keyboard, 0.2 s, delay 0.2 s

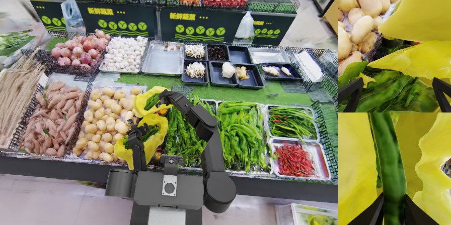R -44 1087 835, -54 66 53, -48 -75 45, 25. L -174 1145 617, 7 63 78, 88 -41 25, 99. Camera 1327, 2 84 54, 100 -2 0

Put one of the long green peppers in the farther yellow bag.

R> a4 f5 w1 i1 q1 l1 x5
